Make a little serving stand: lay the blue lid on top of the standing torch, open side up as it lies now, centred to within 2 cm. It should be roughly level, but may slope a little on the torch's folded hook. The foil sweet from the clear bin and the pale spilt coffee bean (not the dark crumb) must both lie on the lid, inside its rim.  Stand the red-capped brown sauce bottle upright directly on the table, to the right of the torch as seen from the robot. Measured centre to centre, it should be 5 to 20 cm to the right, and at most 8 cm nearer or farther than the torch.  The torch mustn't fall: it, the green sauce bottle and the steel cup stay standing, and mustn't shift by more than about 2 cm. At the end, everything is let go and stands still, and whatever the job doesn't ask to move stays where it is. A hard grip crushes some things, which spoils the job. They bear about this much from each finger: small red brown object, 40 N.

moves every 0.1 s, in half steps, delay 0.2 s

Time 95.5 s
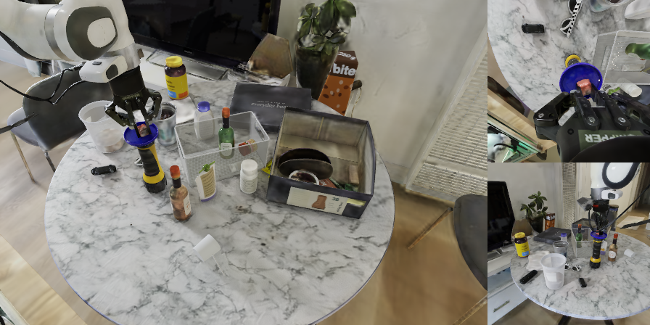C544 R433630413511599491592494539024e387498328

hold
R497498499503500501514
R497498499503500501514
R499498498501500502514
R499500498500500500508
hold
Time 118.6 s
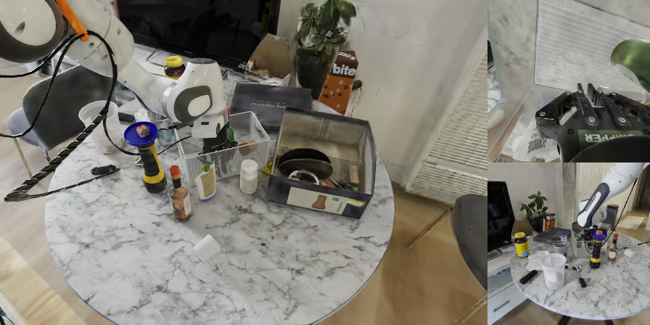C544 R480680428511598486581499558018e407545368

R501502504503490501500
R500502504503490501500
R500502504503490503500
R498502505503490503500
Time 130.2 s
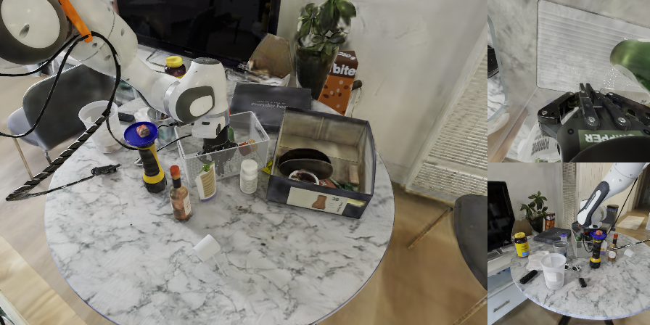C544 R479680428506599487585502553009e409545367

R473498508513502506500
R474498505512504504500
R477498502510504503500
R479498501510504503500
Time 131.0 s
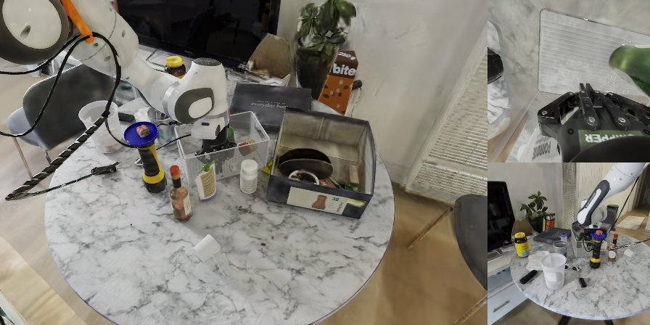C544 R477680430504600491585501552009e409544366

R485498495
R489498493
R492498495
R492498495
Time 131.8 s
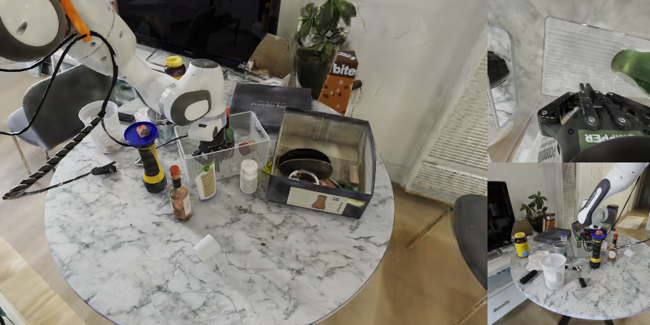C544 R475680430503600494586501552009e409542366

R499498496
R499498496500500500511
R499498496500500500511
R500498496499500498508
R500500500500500500500
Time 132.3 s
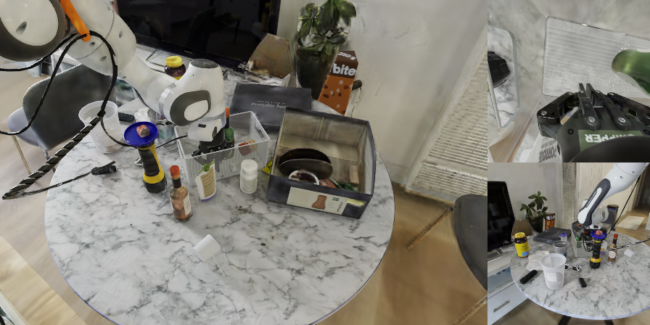C544 R474680430502600494585501552016e409542366

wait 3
R500496500500500500493
R500490500500500500493
R502484499500500500495
R503478497497500499500
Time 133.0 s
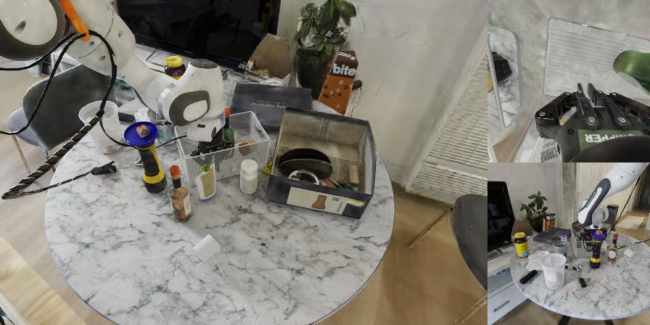C544 R474680430502600494585501552015e409542366

R509478495494498496500
R514476493491498493500
R521476488488498490500
R528476483483496489500
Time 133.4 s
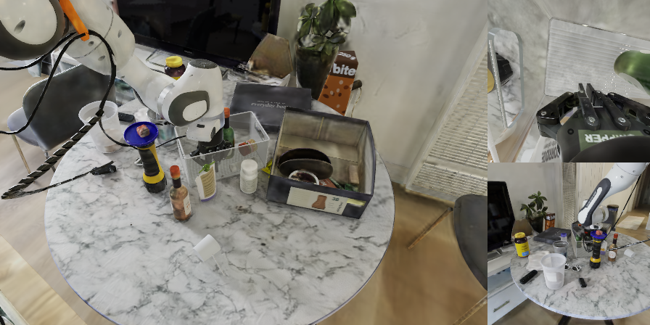C544 R473680430502600494585501552013e409542366

R532478484482498487500
R537480484482498485500
R538482488482500485500
R538486492484500485500
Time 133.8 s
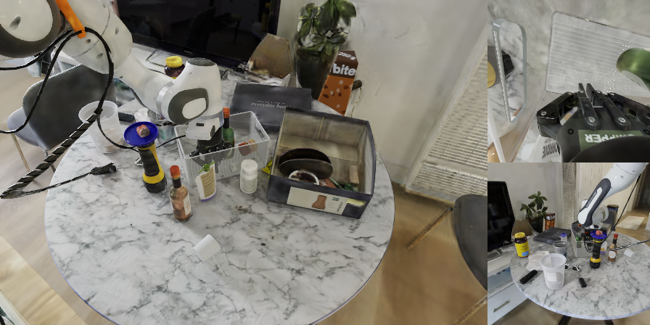C544 R474680428504599490584502554013e407541366

R537488497486500486500
R537488501486500486500
R537488503487500488500
R538486505489502487500
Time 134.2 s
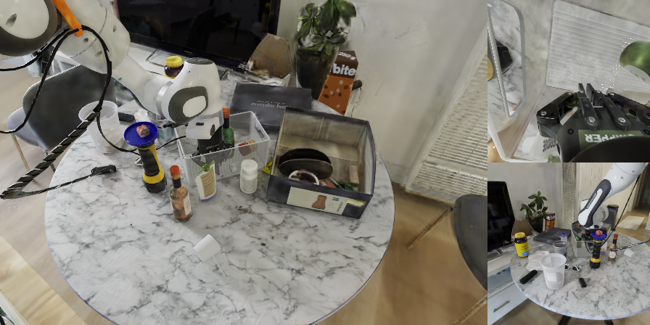C544 R475680425507599486584502555013e406542367

R535486508491502488500
R533486509491502488500
R531484510492502490500
R531484510492502490500
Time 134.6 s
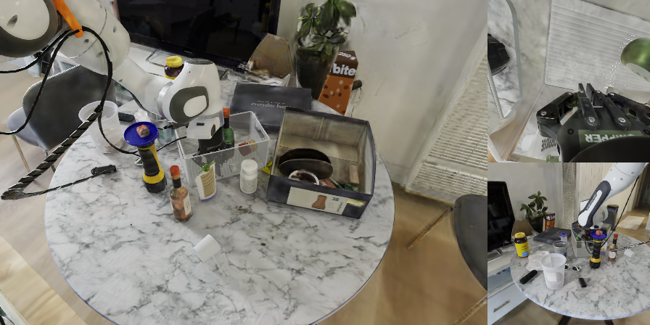C544 R476680425508598484583502555013e406543367

R531484508492502490500
R525486510495500491500
R518492508496500495500
R508496505
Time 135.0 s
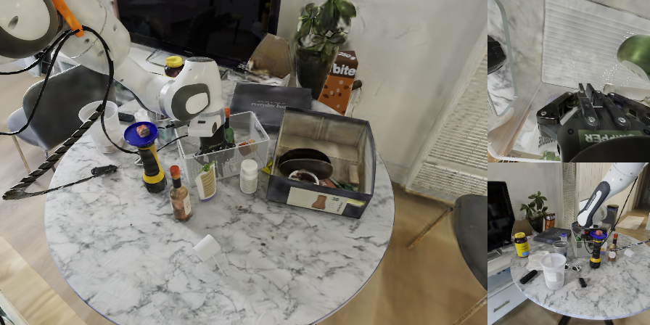C544 R478679425510598482584501554013e405544368

R503500503
hold
hold
hold
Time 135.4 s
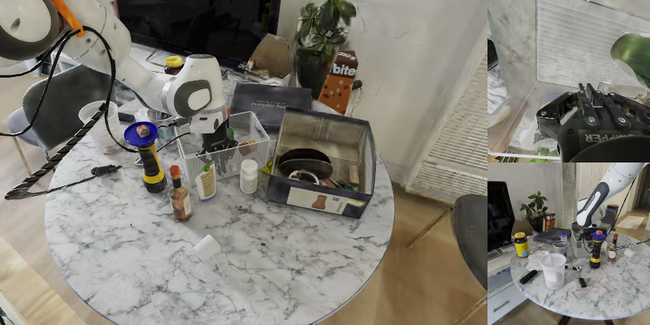C544 R480678426512597480584500554013e405545368

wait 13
R497500499
hold
R499502498
R499504496
R499506496
R499510496
R499512496
R499512496
R500514496
R501516497
R501514497
R503514497
R503514497
R503512497
R503512497
R504512499
R506512498
R506510498
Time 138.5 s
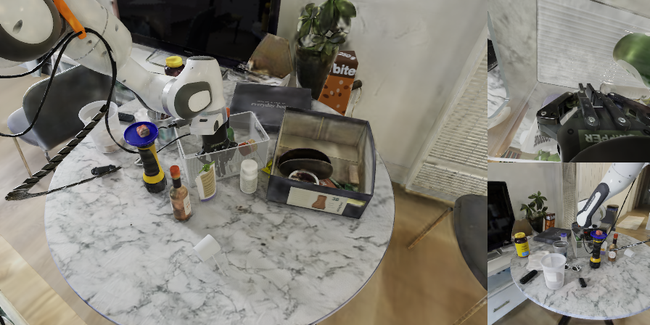C544 R480679425511597480584501554013e406546368

R506506498
R504504499
R504502499
R504502499
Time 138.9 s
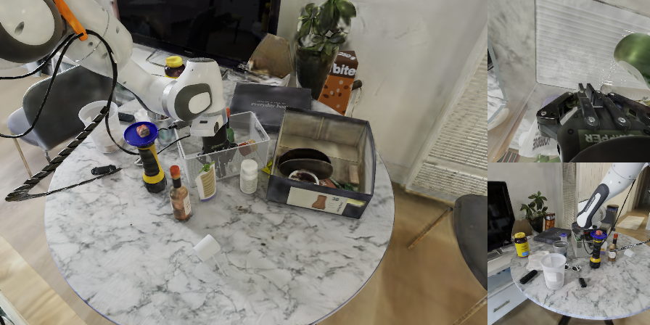C544 R480680425512597480584501554013e406546369

R502502499499500498494
R502502499500500500494
R502502499500500500495
hold
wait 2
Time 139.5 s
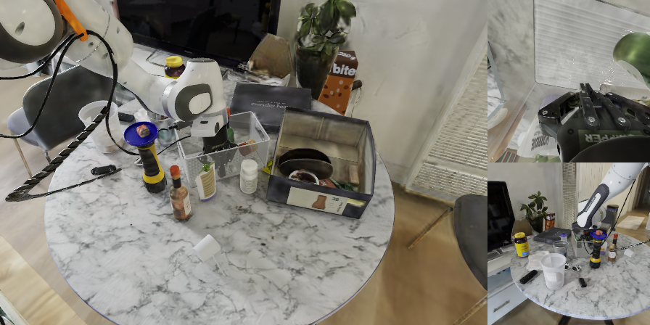C544 R480680425512597481584500555007e406546368

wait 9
R497502499
R496502500
R494502500
R493502498
R491502499
R489502500
R487502500
R485500501
R484500502
R482500503
R478500504
R476500505502500499500
R474500505
R472500506
R469500507503500503500
R467500510
R466500511506500504500
R464500513507500506500
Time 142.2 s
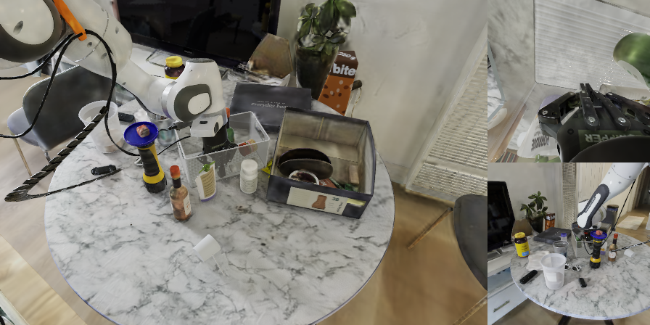C544 R480680425513597481584500555007e405546369

R463500514507498506500
R461500517507498508500
R459500517509498507500
R460500519510500509500
R459498517510500509500
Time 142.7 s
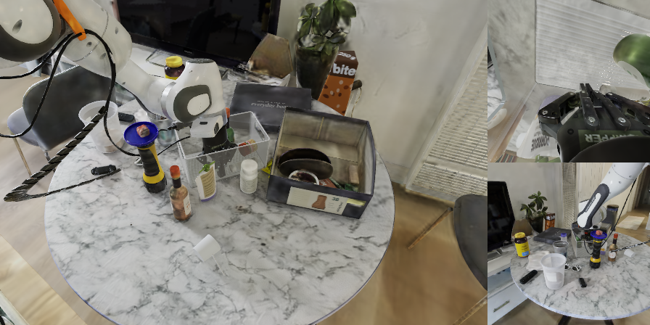C544 R480680426512598482583500556007e405545368

R463498516512500510500
R467496514513500512500
R468496512511500511500
R470496511507500508500
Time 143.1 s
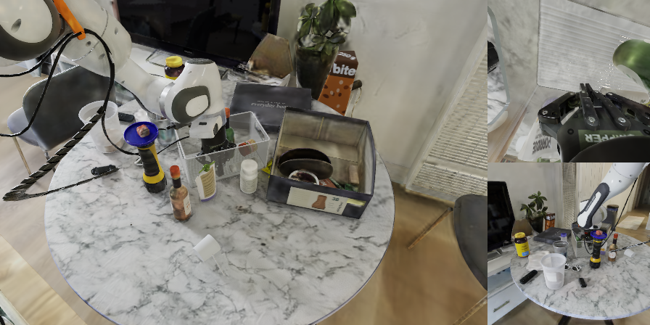C544 R479680427511598486583499556007e406545368

R470496511507500506500
R470496511504500505500
R470496511504500505500
R470496511504500505500
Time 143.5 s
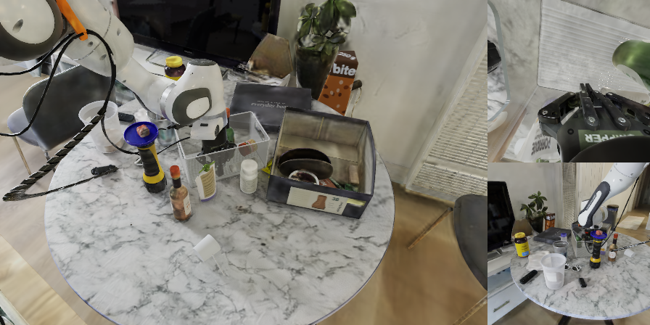C544 R479680427509599488583500556007e407544367

R470496511504500505500
R470496511504500505500
R470494511504500505500
R472494511504500505500
R472494511505500507500
R474492510505500507500
R474490510507500506500
R476490509507502506500
R476488509504502505500
R478488508504500505500
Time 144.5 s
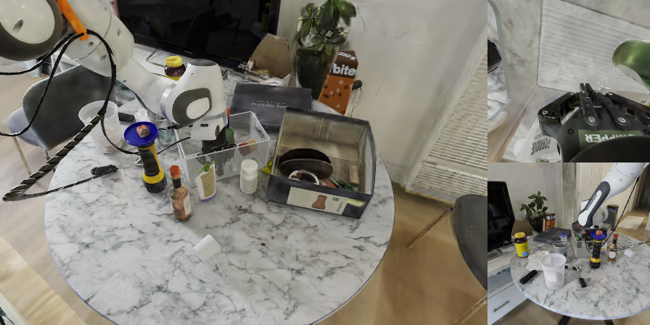C544 R478680427509599488583500556007e407544367

R478488508504500505500
R478488508504500505500
R478488508504500505500
R478488508504500505500
R479488508
R483488506
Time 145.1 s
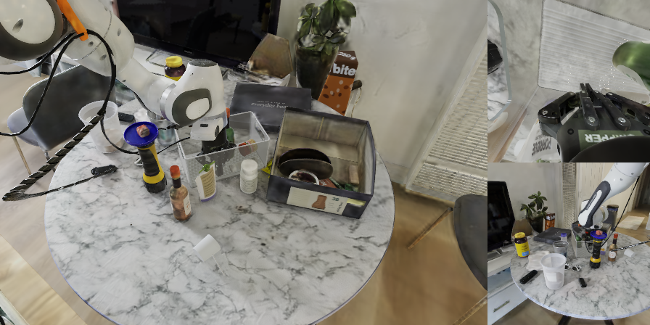C544 R478680427508599489583500556007e407543367

R489488504
R497488503
R503488501
R504492500
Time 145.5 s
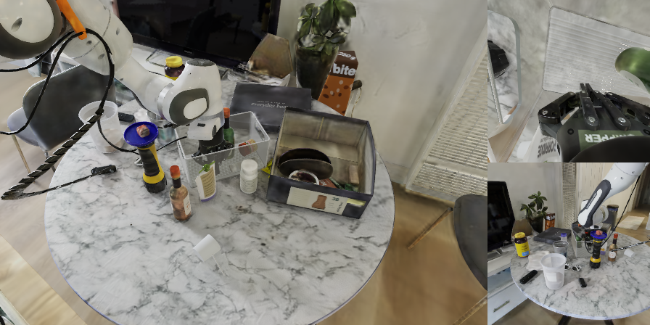C544 R475680428506599490583501556007e407542366

R504496500
hold
hold
hold
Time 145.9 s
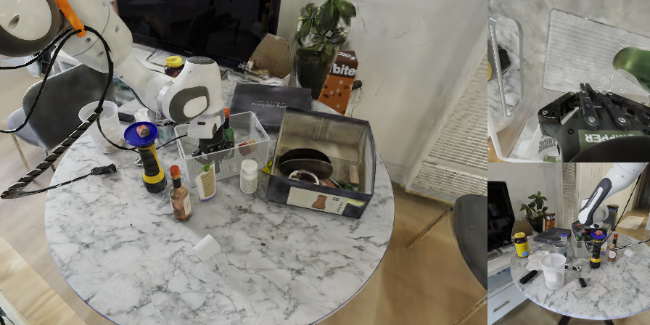C544 R476679428506599491583500556007e407541366

hold
R499504503501500502500
R499504503
R500506504503500503500
R500506504505500502500
R500506506506500504500
R498506507506502504500
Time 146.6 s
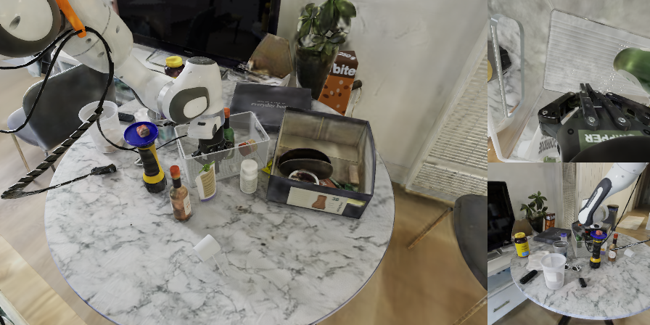C544 R475679428505599491583501556007e408541366

R498506507506502504500
R500504506505500502512
R500502506504500500512
R500500504502500499510
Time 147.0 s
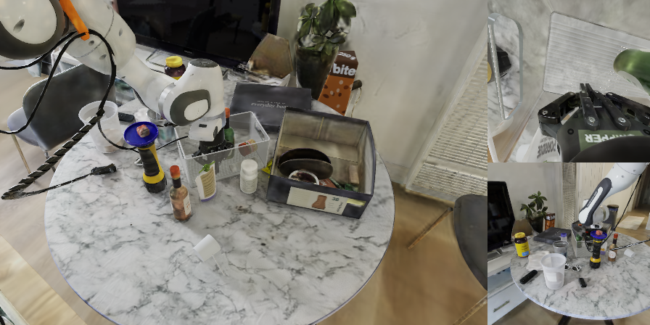C544 R475680429503600493583501556008e409541365

hold
hold
hold
hold
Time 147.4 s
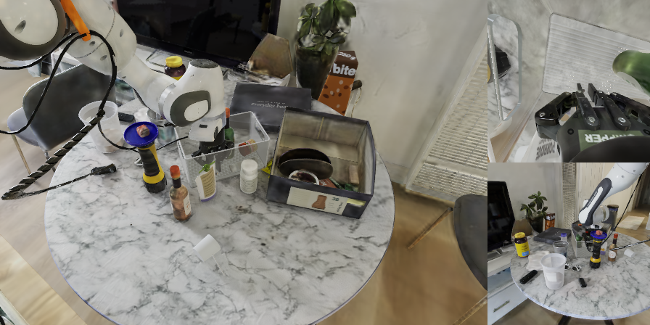C544 R475680429503600494583501556019e409541365

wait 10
R503500497
R502500495497502499500
R504500492497504497500
R505500492495504498500
R505502490494506496500
R505502490494506496500
R505504490494506496500
R505504492495504498500
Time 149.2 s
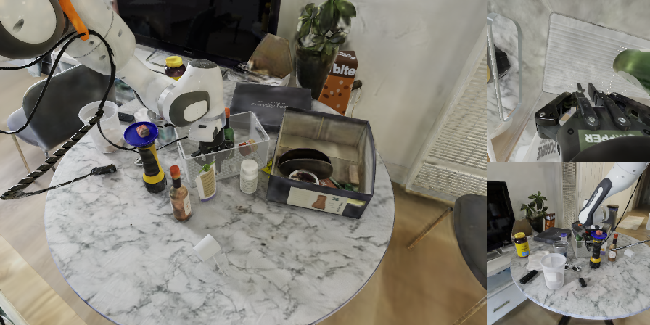C544 R475680429504600494583500556019e409541365

R506504493495504498500
R507504495
R505504496
R505504496
R503504497
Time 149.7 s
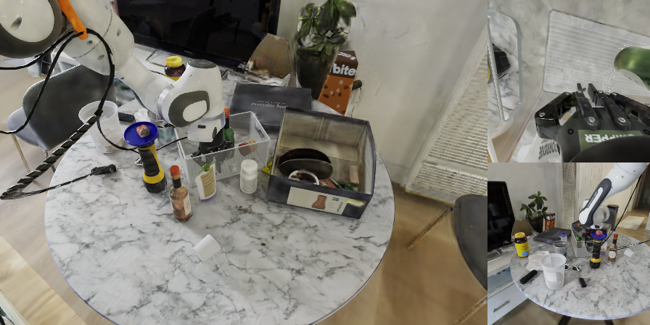C544 R475680428505600493584500554019e408541366

R503504497
R504504499
R504502500
R505502502
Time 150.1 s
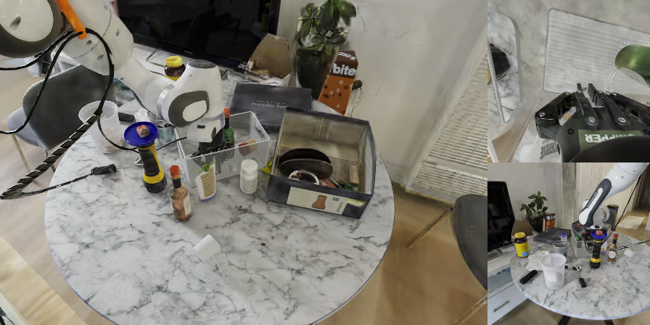C544 R475680427505600492585500553019e408541366

R504500505
R504500505
R503502503
hold
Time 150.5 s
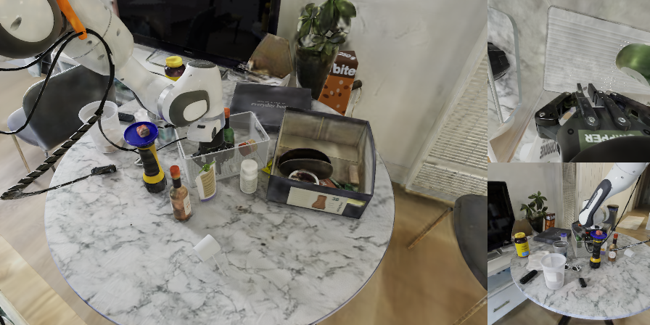C544 R475680427505599491584500553019e408542366

hold
hold
hold
R500500500500500500481
R500500500500500500481
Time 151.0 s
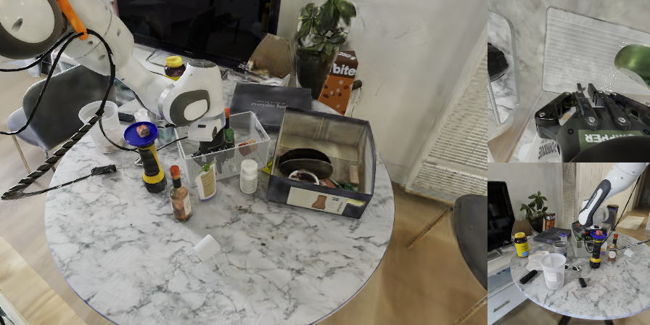C544 R476680427505599491584500554019e408542366

R500502500500500500484
R500500500500500500493
R500500500500500500494
R500500500500500500494
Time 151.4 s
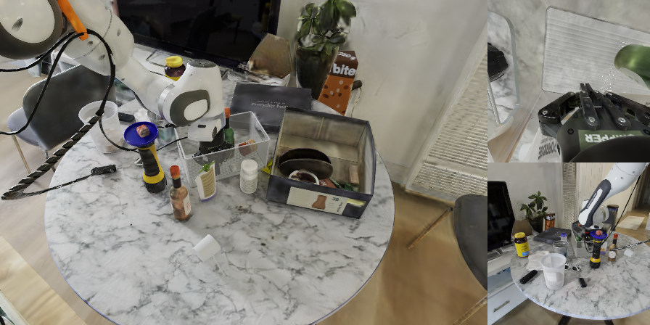C544 R476680427506599491584500554007e408542366

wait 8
R500496500
R500492500
R494480500503498501494
R489468504
R481452505505496502494
R473438508506494504494
R467410504506494504494
R465388498504494505494
R467366491502494506494
R472354483502496506494
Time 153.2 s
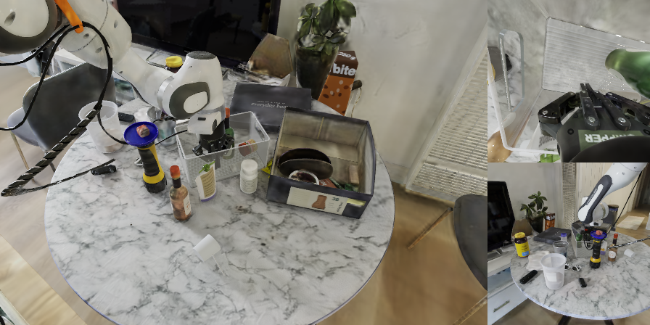C544 R476674430506600493584499554007e407538364

R470344477501496504494
R465340475501496504494
R455336472501494504494
R449336472502494506494
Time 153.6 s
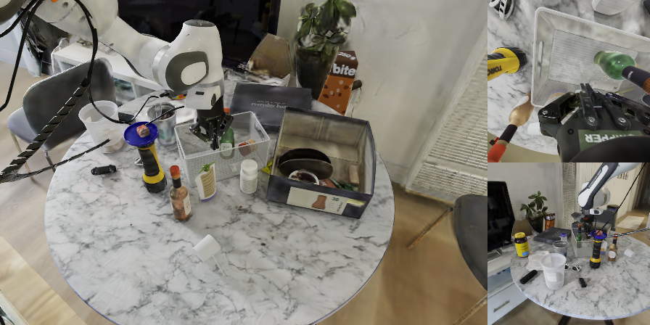C544 R475655432505600494583499556007e405527359

R437342468502492506494
R425350466504492505494
R409386462503490503494
R393418459503490503494
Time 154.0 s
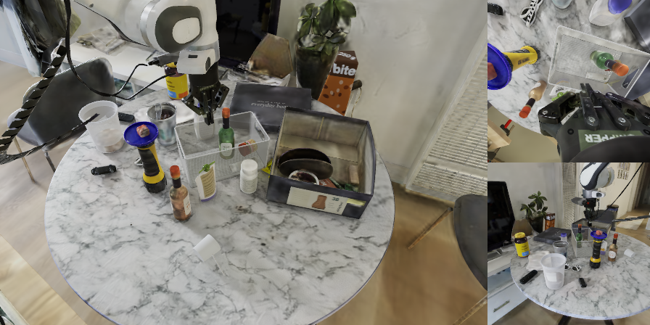C544 R472631431505600494581500559007e401515350

R393448459501490504494
R388474457502490506494
R388486457502488506494
R397494459503490503494
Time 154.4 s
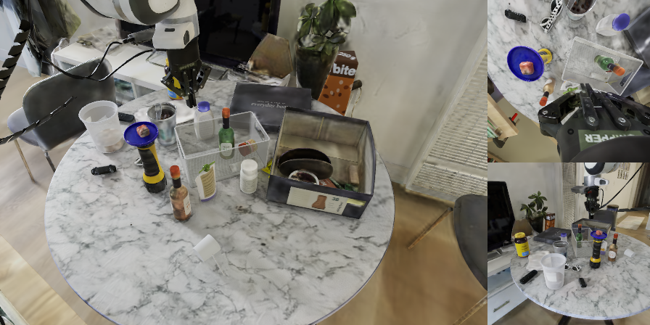C544 R461618429505600494578500563007e396506340

R394496463505490502494
R391496466507490502494
R397496470508490504494
R400498471510490503494
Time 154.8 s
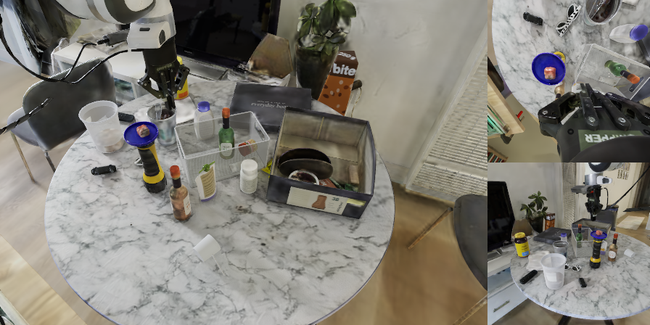C544 R448618424505600492575502566007e393502334

R407498473510490503494
R416500474510490503494
R427500476510492503494
R444508481508494504494
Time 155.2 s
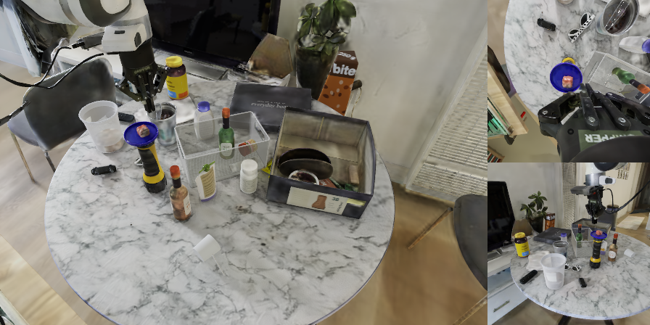C544 R436618422505600492572502570007e390499328

R456514485507496502494
R465518487507496502494
R471516492509498501494
R474516495509498501494
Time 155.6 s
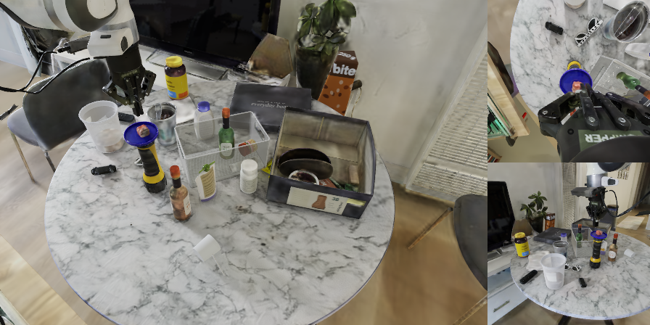C544 R430620420504600493570502571007e390497326

R479516495507498502494
R480518497507498502494
R482518498507498502494
R483516500507498502494
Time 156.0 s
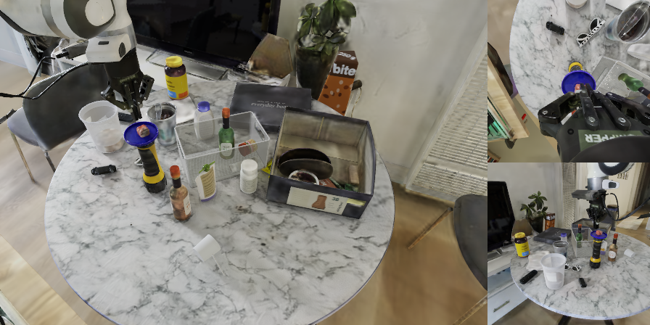C544 R429622419504600493570502572007e390497326

R483512500507498502494
R484508502507498502494
R484506502507498502494
R484504502507498502494
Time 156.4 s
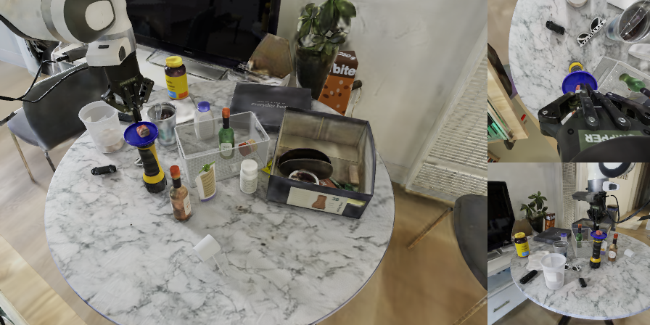C544 R429624418505600493570502572007e389498326

R484504502505498502494
R483504500
R487500499
R489498500
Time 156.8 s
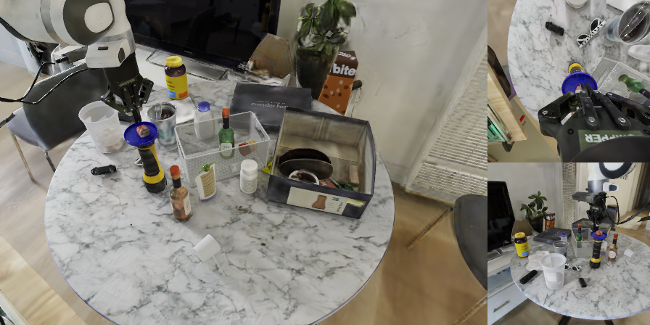C544 R428625419505600495569500572007e389498326

R493494498
R495494498
R497494499
R497496499
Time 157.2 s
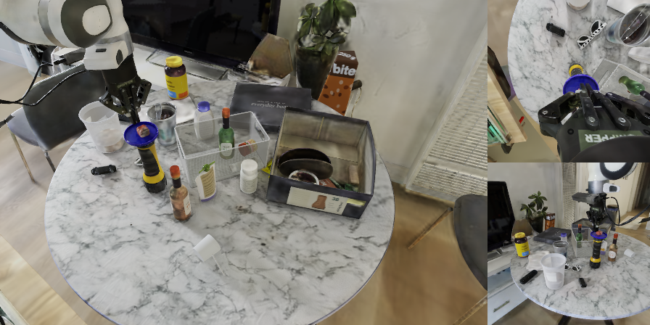C544 R427625419505600495569500572007e389497326

hold
hold
hold
hold
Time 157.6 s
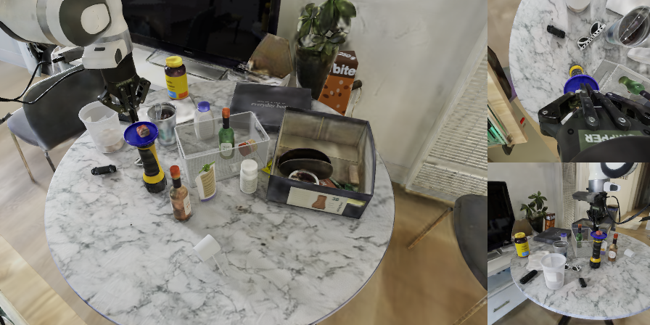C544 R426624419504600496569500572007e389497325

R502506499
R500510500
R500516500
R501520502
R502518506
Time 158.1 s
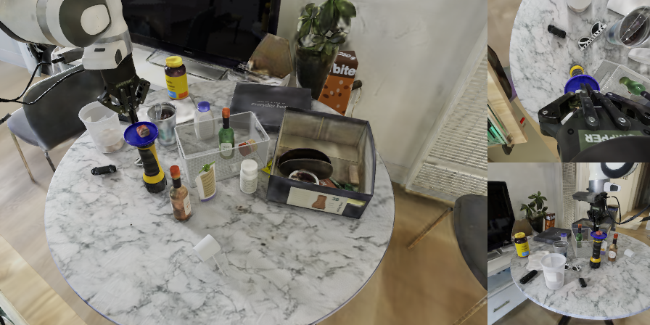C544 R426625418503600496569501572007e389497325

R503520507
R504522509
R504526509
R504528511
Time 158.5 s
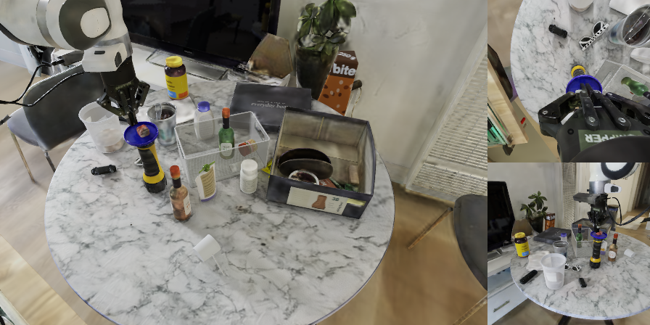C544 R426626418503600496569501572007e389497325

R504524511
R506518511
R506514511
R506512511
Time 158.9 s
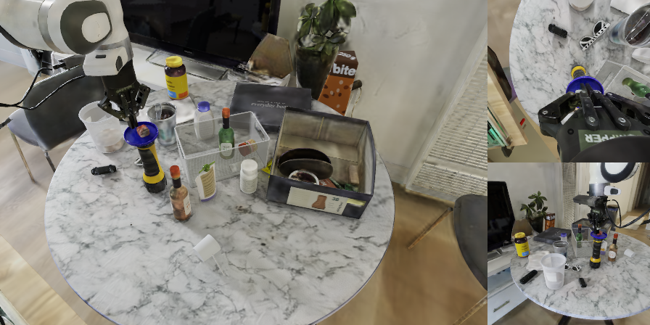C544 R425628418503600496569501572007e389498326

R506510511
R505510509
R505510509
R503506507
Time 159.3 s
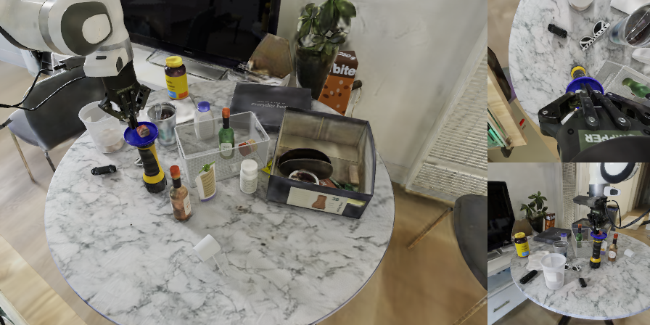C544 R426628418503600496569501572007e389498327

R503504507
R502500506
R504496505
R503496503
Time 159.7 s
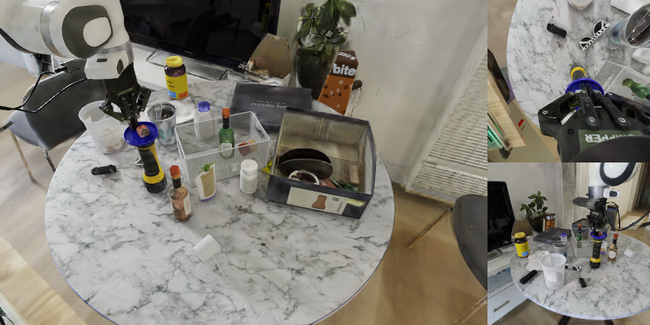C544 R426630418504600496569501572007e389498328

R503496501
hold
hold
hold
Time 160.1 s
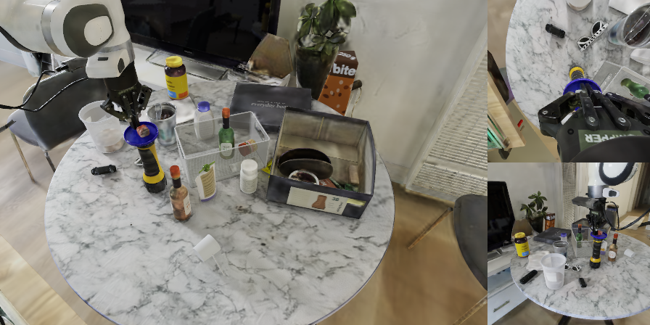C544 R426629419504600496569500572007e389499328

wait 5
R499500498500500500514
R499500498500500500509
R499500498500500500509
hold
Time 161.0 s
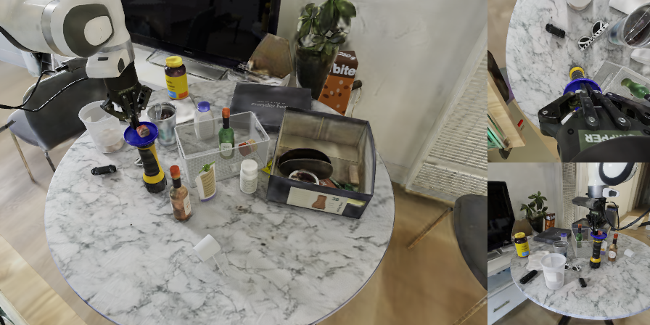C544 R426629419504600496569500572011e389499328

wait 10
R500490500
R498480501
R496460501
R497438503
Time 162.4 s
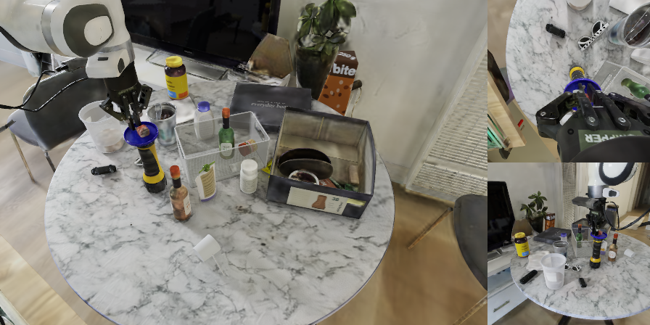C544 R426629419504600496569500572015e389498328

R499404503502500499529
R502378499501500497529
R505362496501502497540
R506354493501502497540
